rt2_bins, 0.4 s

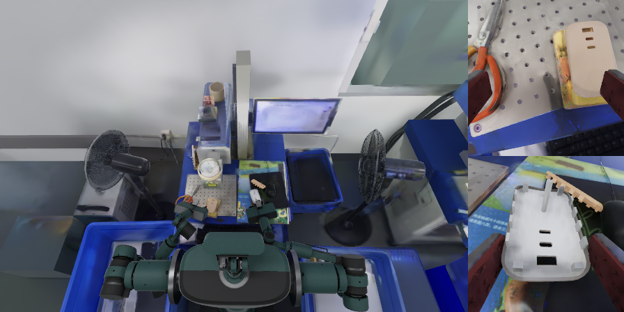R 444 -112 175, 86 15 -49, 22 -97 10, 51. L 396 207 216, 57 -17 -80, -30 -95 -1, 70. Camera -126 -17 1490, 55 2 -83, 1 -100 -2

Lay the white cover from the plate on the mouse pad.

0 119 108 102 127 126 121 225 108 87 114 127 127 151 48
